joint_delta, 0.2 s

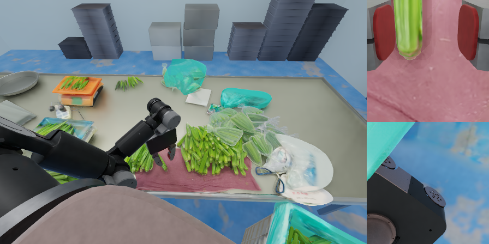R joints -108 88 -69 134 10 -117 -144, 143 -562 67, 0 0 -100, -79 -61 0, 106. L joints -108 -107 106 -84 12 106 -80, 386 353 56, 0 1 -100, 87 -49 0, 51. Torso joints 206. Base. Head 30 48. Camera 66 41 862, 57 34 -74, 51 -86 -1

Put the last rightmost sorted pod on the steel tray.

R500500500500500500500499 L511498498516504472489496 B500500500
